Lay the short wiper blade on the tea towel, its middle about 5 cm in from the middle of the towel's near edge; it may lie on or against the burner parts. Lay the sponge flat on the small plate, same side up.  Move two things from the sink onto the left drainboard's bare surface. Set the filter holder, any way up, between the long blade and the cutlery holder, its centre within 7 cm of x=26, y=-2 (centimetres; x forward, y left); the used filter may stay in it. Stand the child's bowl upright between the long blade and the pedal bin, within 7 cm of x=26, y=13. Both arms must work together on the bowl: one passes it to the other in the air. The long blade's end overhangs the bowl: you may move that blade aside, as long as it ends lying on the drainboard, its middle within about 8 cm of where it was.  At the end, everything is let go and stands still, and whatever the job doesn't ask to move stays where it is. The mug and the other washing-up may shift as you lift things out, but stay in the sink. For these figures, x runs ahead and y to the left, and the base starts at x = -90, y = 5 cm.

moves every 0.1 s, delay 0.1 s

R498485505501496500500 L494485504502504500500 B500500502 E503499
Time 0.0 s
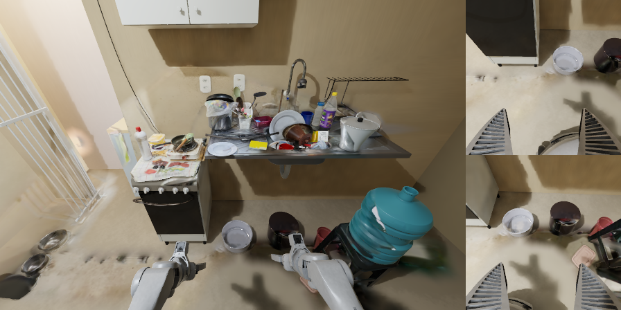C534 R558713350500586550600500500119e551609231 L449716343501588548600499502119e436608228 E500533

R495472509502493501500 L489471508503509501500
R493456513503489501500 L481456511504514501500
R492447514503486502500 L477447513505516501500
R491442516503485502500 L471441515506517503500
R492439519504485501500 L472440515506518503500
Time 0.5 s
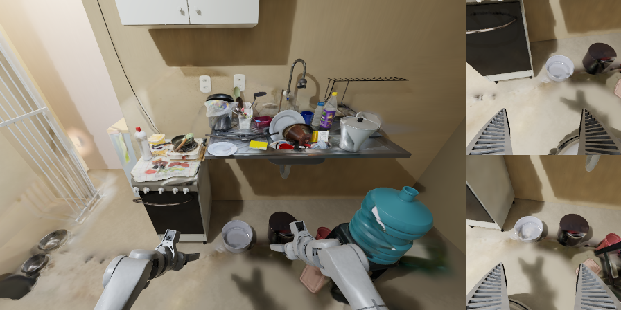C534 R555694356489584553599502517119e560609232 L442697349510584553598500482119e421603227 E500533

R491438520504485501500 L472440515506519502500
R492437520504484501500 L473440515506519502500
R492436521504484501500 L474439516507519503500
R494437522505485501500 L476439516507519503500
R495436523505486501500 L476439516507519502500
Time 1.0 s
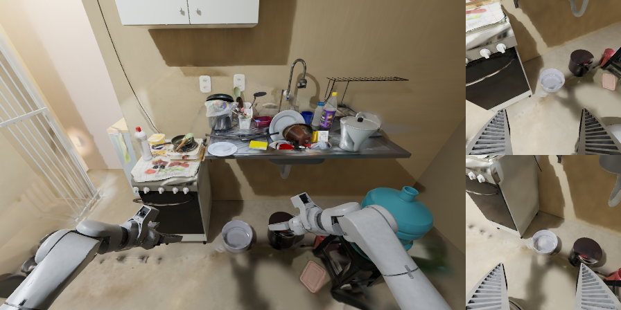C534 R549663364471580553590504543119e580607243 L429666356526578556588506452119e396587229 E500533

R496436522505485501500 L475440516507519502500
R496435523505485501500 L475441515506518502500
R496434523505486501500 L476441516506518502500
R495434524505486501500 L475439518507518502500
R494436523505485501500e533461540 L475438519507518502500
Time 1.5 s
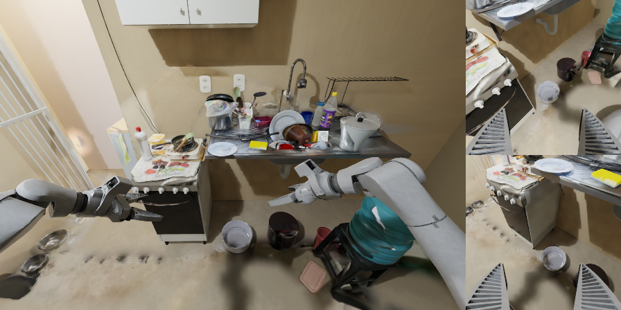C534 R545633374455575548576503565119e597597262 L417636363542573554568514428119e382568234 E500533

R496444520505487501500e528463533 L478445517506516502500e487458524
R500451519505490500500 L480452516506513502500e489458523
R498473510502495500500 L486473509504507502500
R500488505 L493488505502502501500
R498499499 L500497500
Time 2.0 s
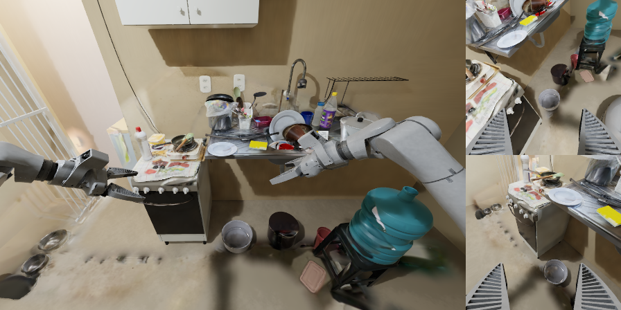C534 R543612381446572545564500577119e607584275 L409616369551570550551521417119e378553243 E500533

R499501498 L501498500
R499501498 L501498500
R499501498 L501498499
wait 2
B505499499
B510499498
B515498497
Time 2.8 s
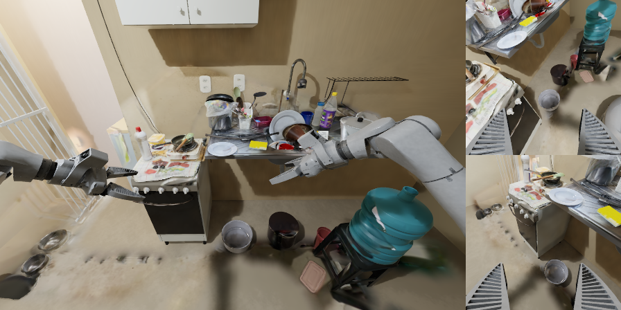C534 R543612381446572544564501577119e607584276 L409616369552570549551521417119e378553244 E500533

B519498497
B520497497
B521497497
B521497497
B522497496
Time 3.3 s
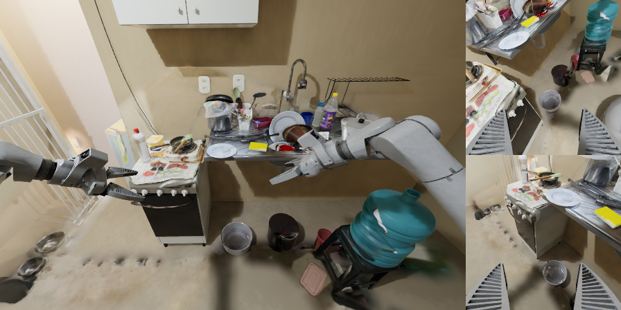C533 R543614380446572544564501577119e606586275 L408618369552570549551521416119e377554243 E500533

B522497496
B522497496
B522497496
B522497496
B522496497
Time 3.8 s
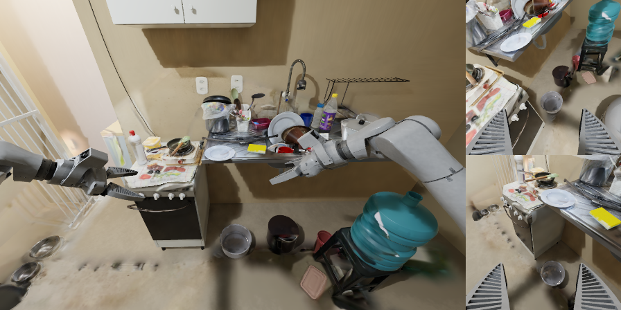C534 R546611382446572544564501577119e610583277 L412615371552570549550521416119e380551245 E500533

B522496497
B522496497
B522497496
B522497496
B522497496
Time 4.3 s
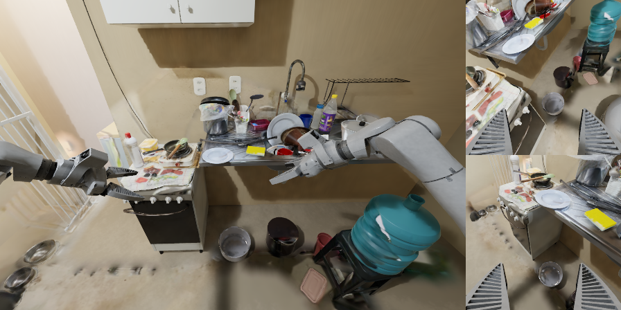C534 R545612381446572544564501577119e609583276 L410615369552570549551521417119e379552244 E500533

B522497496
B521497496
B521496496
B521496496
B522496497
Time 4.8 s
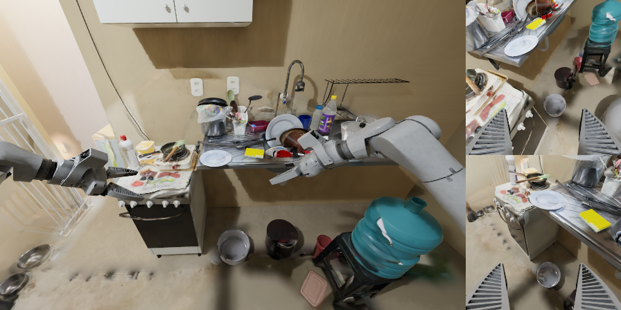C534 R545609380447572545565501576119e608581274 L411613370552570549550521416119e378550244 E500533

B522497496
B522497497
B522497496
B522497496
B522497496
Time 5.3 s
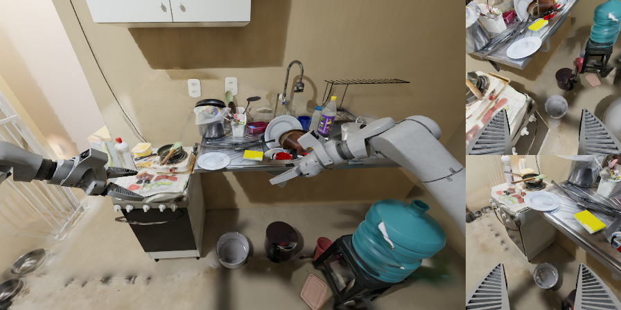C534 R547614379446572544564501577119e612585274 L413618367552570549551521417119e382554241 E500533

B522497496
B522497497
B522496497
B522496497
B522496496
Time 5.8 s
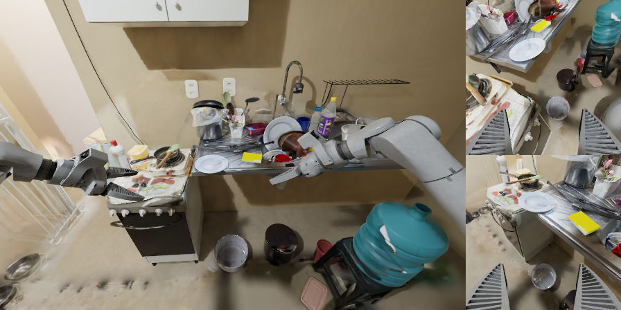C533 R545610383446572543563501578119e610581278 L411613369551570550552521417119e381550243 E500533

B522497496
B522497496
B522497496
B522497496
B521497496
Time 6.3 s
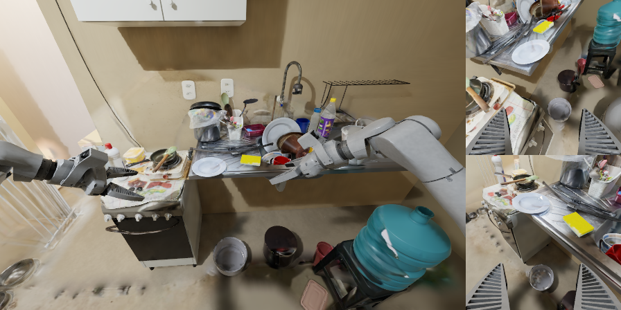C533 R547609386446572544564501577119e611581281 L412613375552570549551521417119e381550249 E500533

B521497497
B521497497
B522497496
B522496496
B522496496
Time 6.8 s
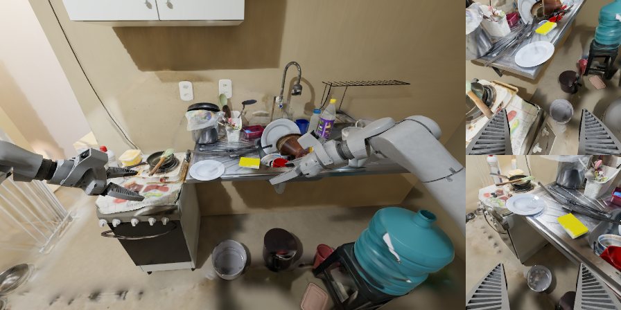C534 R544611381447572545565501576119e607583275 L410615371552570549550521416119e377551245 E500533

B522496496
B522497497
B522497497
B522497496
B522497496
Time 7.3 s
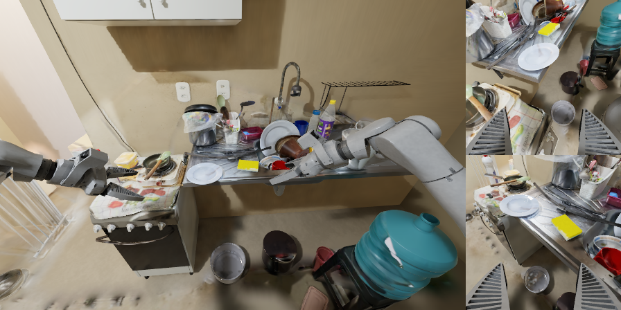C534 R544614380446572544564501577119e608585275 L410617368552570550551521417119e379554242 E500533

B522497496
B522497496
B522497496
B522497496
B522497497
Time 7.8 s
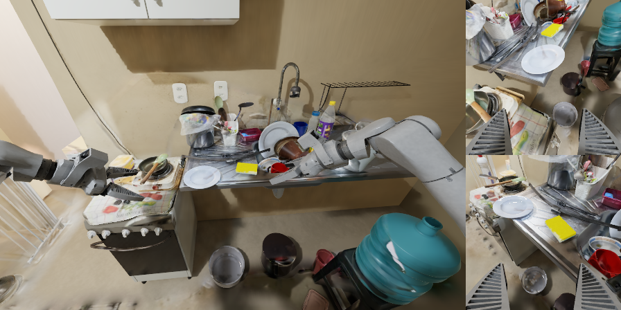C535 R546617380446572544564501577119e610589274 L412621369552570549550521416119e380558243 E500533

B522497497
B522497497
B522496496
B522496496
B522496496
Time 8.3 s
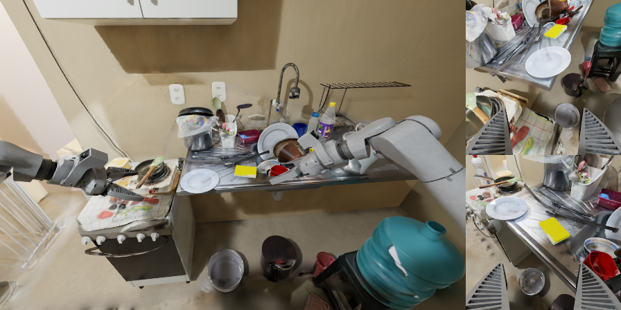C534 R547607380446572544564501577119e611579275 L413611369552570549551521416119e381548243 E500533

B522497496
B522497496
B522497496
B522497496
B522497497
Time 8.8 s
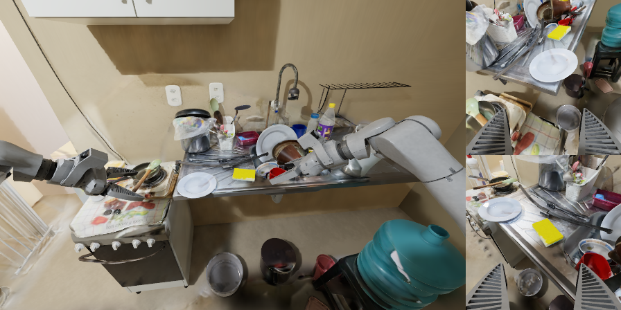C534 R541614382446572544563501577119e606586277 L407618369551570550551521417119e376555243 E500533

B522497497
B522497497
B522497496
B521497496
B521497496
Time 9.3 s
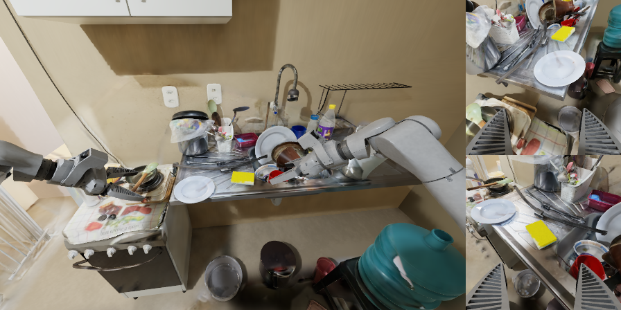C534 R544609385446572544564501577119e608580280 L410612374552570549551521417119e379549248 E500533

B521497496
B522497496
B522497496
B522497496
B522496497
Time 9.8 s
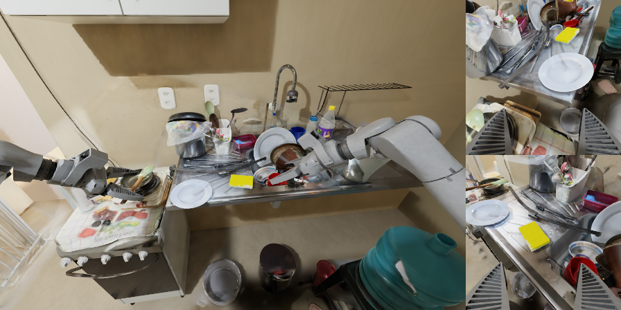C534 R545610383446572544564501577119e610582277 L411614371552570549551521417119e380551245 E500533

B522496497
B522496497
B522497496
B522497496
B522497496
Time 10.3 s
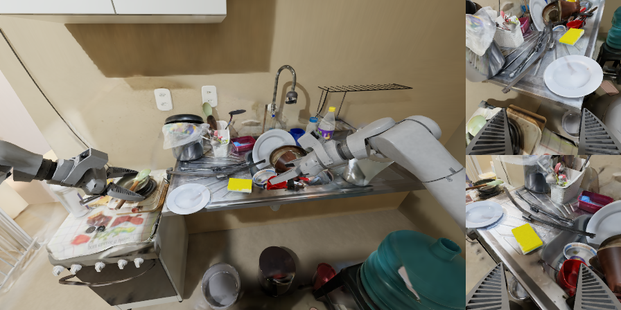C534 R547612381446572544564501577119e611583275 L413616369552570549551521417119e381552243 E500533

B522497496
B522497496
B522497496
B522497496
B522497497
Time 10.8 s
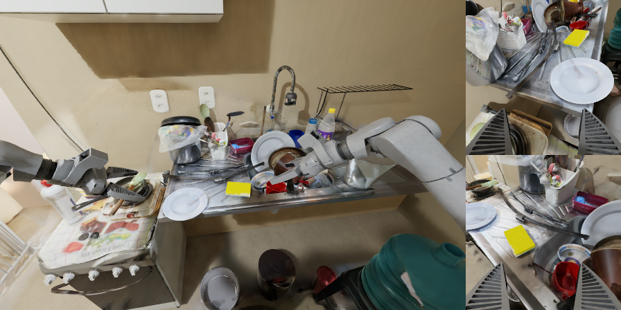C533 R545612382446572544563501577119e610583277 L411615370552570550551521417119e381552244 E500533

B522497497
B522497497
B522497496
B522497496
B517497497
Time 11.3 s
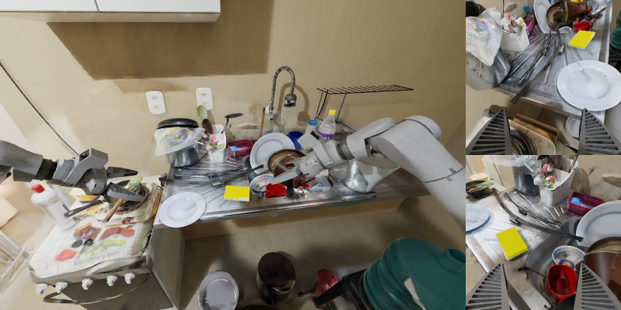C533 R546607383446572544564501576119e609579277 L411611372552570549550521416119e379547246 E500533

B512498498
B507498499
hold
hold
hold
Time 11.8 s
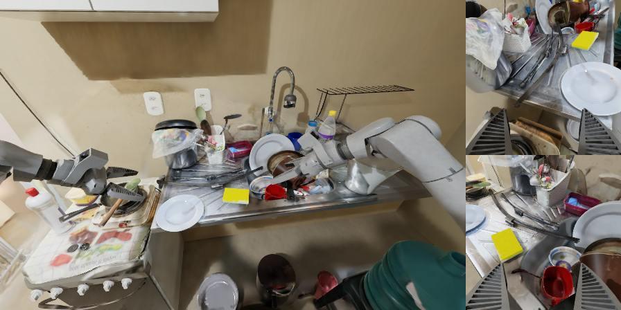C533 R546614380446572544564501577119e610585276 L412617369552570549550521416119e380554244 E500533

hold
R488503498500493498500
R476506497500487497500
R467504500501481495488
R461505501501477494488
R458501503502475494487
R455499505503475494493
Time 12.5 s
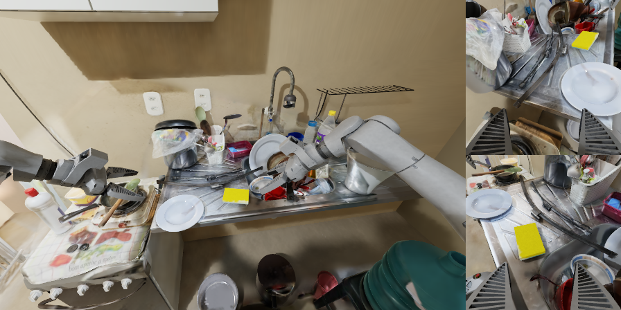C533 R530622375441577523538501593105e608580284 L412617369552570549550521416119e380554244 E500533

R456506506502480495493e479480537
R459513507501485496500e477483533
R470515510500492496500
R475518509500497497500
R485512505
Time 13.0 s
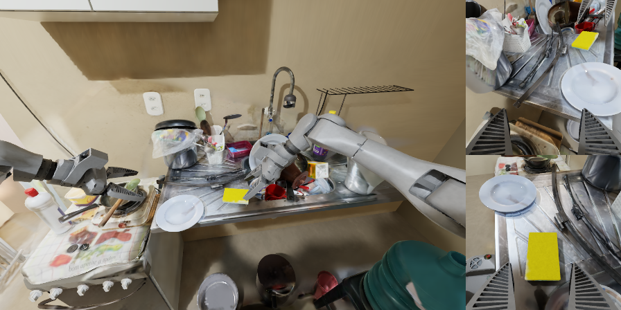C533 R512631376444583507512500599097e598573298 L412617369552570549550521416119e380554244 E500533

R494504502e498497503
R499500503e502496502
R500497503
R499497502
R499498501
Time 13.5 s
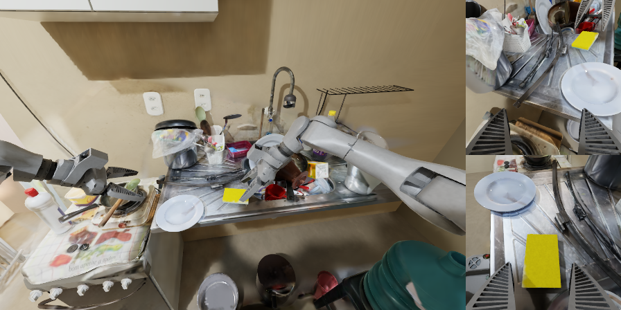C533 R510633377445583506512500599097e596573300 L412617369552570549550521416119e380554244 E500533

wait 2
R494507501
R488516502
R486521500
R488521499
R492515499e497500502
R495511498e500497502
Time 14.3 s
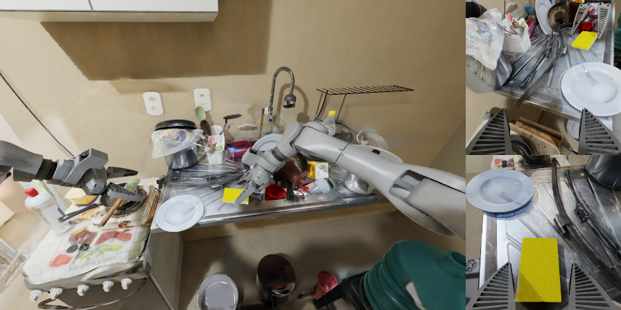C533 R505639378445583507512500599097e592575301 L412617369552570549550521416119e380554244 E500533

R499501501500500500463
R501499501500500500463
R500500499500500500482
R500501498
R500501498
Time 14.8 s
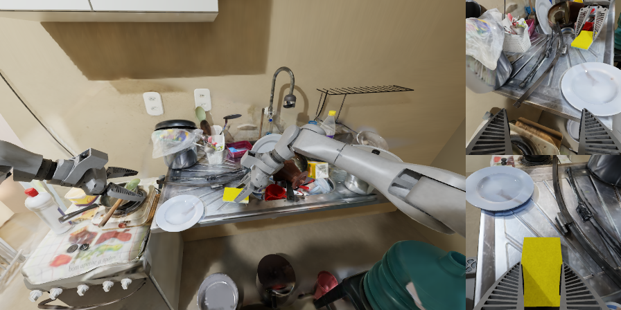C533 R504641378445583507512499599063e592574301 L412617369552570549550521416119e380554244 E500533

R500502498
R500501498
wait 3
R495489498
R490477496
R480468495500499500500
R472464494500498500500
R460473489501495501500
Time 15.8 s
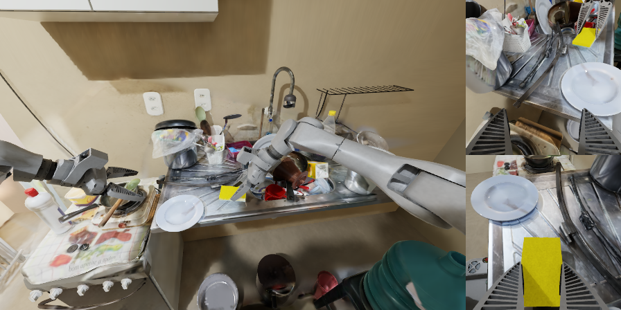C533 R499634375445584506511501599063e591573303 L412617369552570549550521416119e380554244 E500533

R451483484501493501500
R445492480501492500500e471493514
R443493483501492500500e467492514
R443492484501491500500
R442493482501491500500
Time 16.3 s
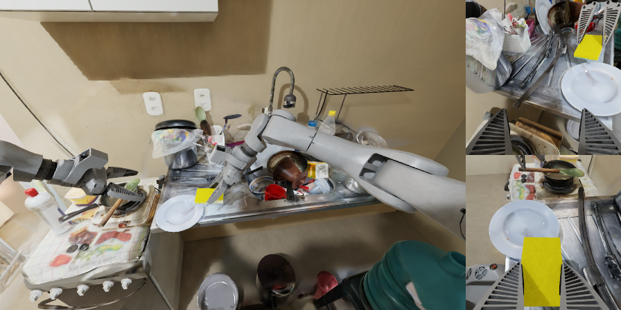C533 R475629366445583499499501600063e578570309 L412617369552570549550521416119e380554244 E500533

R447497483502492501500
R452500486502493501500
R463507490502496500500
R469510493
R483506497
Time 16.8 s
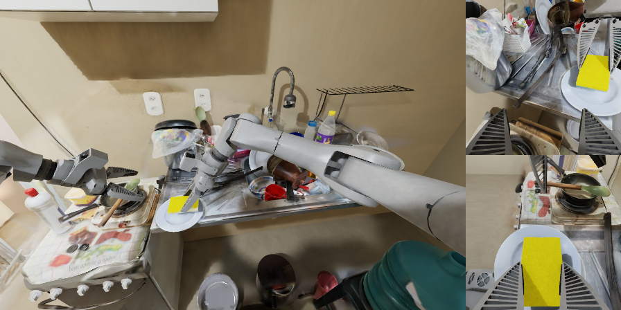C533 R453631358445583494489500599063e562569311 L412617369552570549550521416119e380554244 E500533

R494503499
R499500502
R500500502
R500500502
R500500502
hold
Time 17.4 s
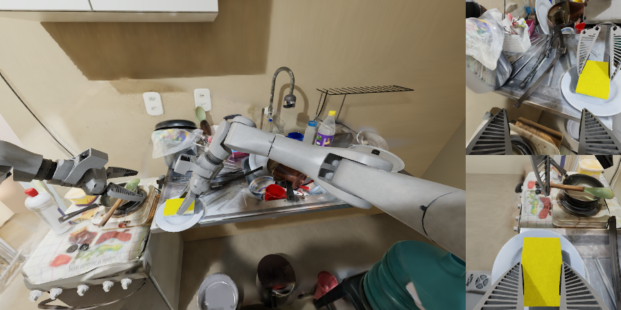C533 R450632357445583494489500599063e559570310 L412617369552570549550521416119e380554244 E500533

hold
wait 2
R499503500
R499508500
R500510500
R501511499499500500500
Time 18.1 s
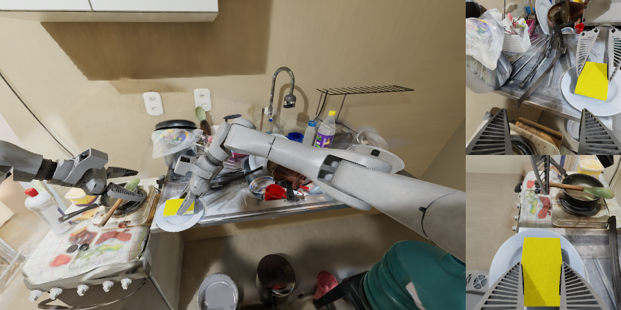C533 R450634357445583494489499599063e559571310 L412617369552570549550521416119e380554244 E500533

R501507499
R501505499
R501502500500500500526
R501502500500500500526
R501501500500500500516
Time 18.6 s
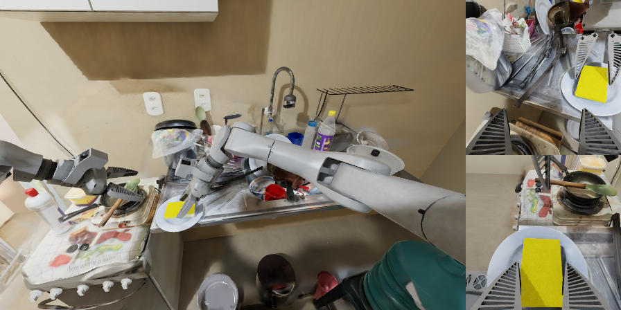C533 R450636357444583494488500599079e559572309 L412617369552570549550521416119e380554244 E500533

hold
hold
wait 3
R506486500
R512472501
R523460506500502501500
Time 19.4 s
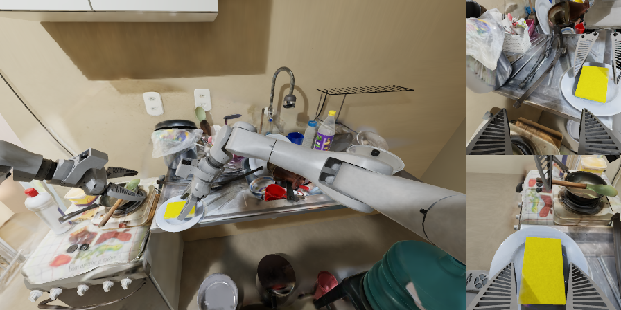C533 R451634357445583494488499599088e562571310 L412617369552570549550521416119e380554244 E500533

R530456508500503501500 Le498487500
R546469513500507502507 L515501505499501502492e498482508
R557481517500510503507 L528505509497501504492
R567496518500513503511 L547499518496502504482
R569501517499514504508 L556496523496502505486
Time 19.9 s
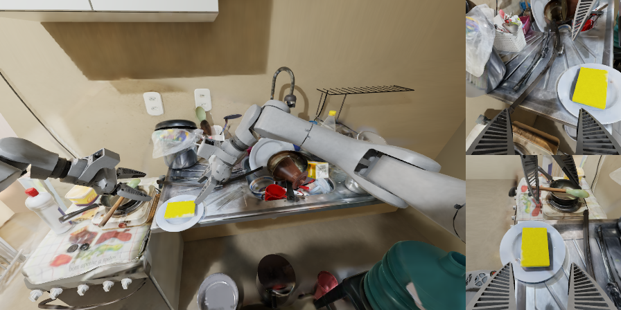C533 R471619363441581501498497600095e579569309 L421621371551573545548519414107e380550249 E500533

R570503516499516504510 L558486531498502506479
R570503516499516503506 L559483533498502505486e513509553
R570502513499517503508 L562480536499502504479
R570500514499518503506 L567483533498503504487
R570501512498520503507 L569486531497503504479
